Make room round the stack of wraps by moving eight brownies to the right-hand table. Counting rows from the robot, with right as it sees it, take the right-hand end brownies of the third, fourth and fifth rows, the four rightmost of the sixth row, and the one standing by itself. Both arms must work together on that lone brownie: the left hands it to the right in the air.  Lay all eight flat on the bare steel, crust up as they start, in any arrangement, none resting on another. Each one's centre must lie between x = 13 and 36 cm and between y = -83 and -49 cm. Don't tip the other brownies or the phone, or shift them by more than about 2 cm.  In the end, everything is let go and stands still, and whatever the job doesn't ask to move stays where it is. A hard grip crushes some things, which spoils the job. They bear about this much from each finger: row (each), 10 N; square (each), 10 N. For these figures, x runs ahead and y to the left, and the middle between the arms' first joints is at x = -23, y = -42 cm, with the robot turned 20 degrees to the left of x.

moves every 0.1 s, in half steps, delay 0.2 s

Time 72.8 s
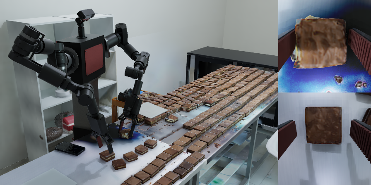C520 R456700580518597519571500430073e378564542 L477709636474589462417500556073e507620750

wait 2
L500488500
L500476500
L499470498
L500472500
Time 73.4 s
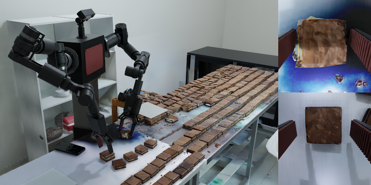C520 R456700580518597519571500430073e378564542 L477708636474589462417500556073e507619750

L500480500
L502478499e515472499
L500474500e515466501
L504470501
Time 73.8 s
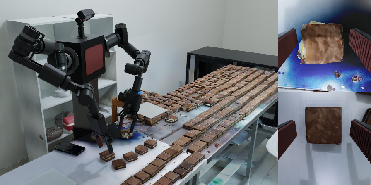C520 R456700580518597519571500430073e378564542 L476703636474589462417500556073e509616750

L504470499
L502478499
L502490499
hold
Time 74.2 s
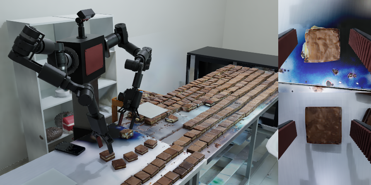C520 R456700580518597519571500430073e378564542 L477697636474589462417500556073e511612750

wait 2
L506496500498498501500e506502504
L526488497498494501500e515504512
L556480496498488505500e521510518
L586472496495480508500e533516531
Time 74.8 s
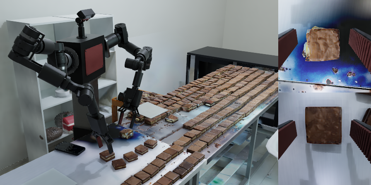C520 R456700580518597519571500430073e378564542 L478695636475589462417500556073e512611750

L620466501495474508500e543522542
L647464512495470510500e546526549
L673464526494464513500e550530561
L702470545494458513500e554536572
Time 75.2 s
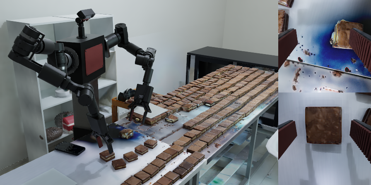C520 R456700580518597519571500430073e378564542 L497688635476586455410498543073e519614757

L723478569495452510500e552538579
L739488600496448512500e549540588
L743498628496448512500e544540592
L741512659500444513500e537538595
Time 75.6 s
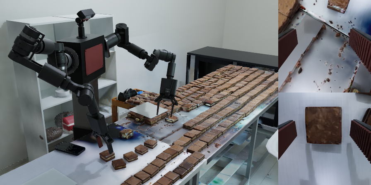C520 R456700580518597519571500430073e378564542 L546682649487582444401490509073e530622773

L731518684502442512500e531534597
L712526706502444512500e525532597
L689530720502446512500e518530596
L661534724504450511500e511526590
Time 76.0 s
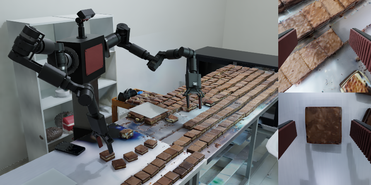C520 R456700580518597519571500430073e378564542 L589684679501581442405482474073e537629790

L634530719504452511500e507520583
L603530705504456511500e503518573
L578526684505462509500e500514564
L556522652505470507500e498510552
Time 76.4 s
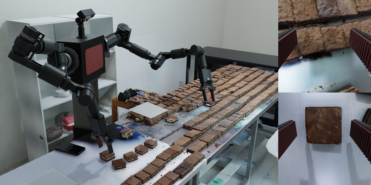C520 R456700580518597519571500430073e378564542 L624691730516584448425476438073e539634809

L537516612502480506500e497508537
L520508565501488502500e497504522
L507504525e498504511
L500502506
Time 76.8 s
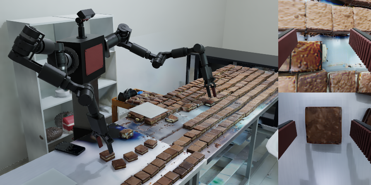C520 R456700580518597519571500430073e378564542 L632695753520586452436474427073e539636817

hold
hold
hold
hold
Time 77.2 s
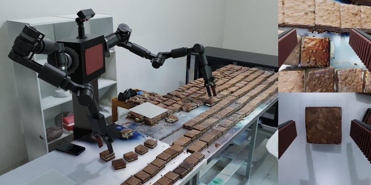C520 R456700580518597519571500430073e378564542 L633695755521586453437475426073e539636819

L498506501
L496510499
L496510499
L496510499
L496508499
L497508499
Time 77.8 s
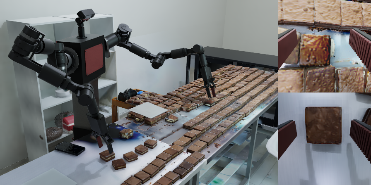C520 R456700580518597519571500430073e378564542 L632697756521586453437475426073e538638819

L497506499
L497506499
L498506501
L498504501
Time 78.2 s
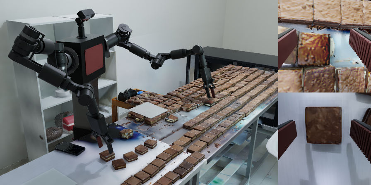C520 R456700580518597519571500430073e378564542 L631698755521586453437475426073e537639819

L497504499
L497504499
L498506501
L498506501
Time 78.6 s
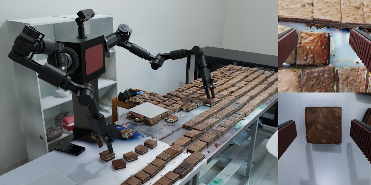C520 R456700580518597519571500430073e378564542 L631699755521586453437475426073e537639820

L497504499
L497504499
L498504501
L498504501
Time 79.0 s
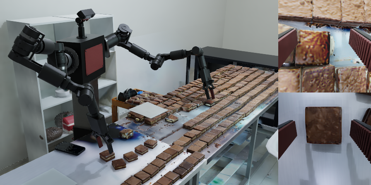C520 R456700580518597519571500430073e378564542 L630700755521586453437475426073e536640820

L497506499
hold
hold
hold
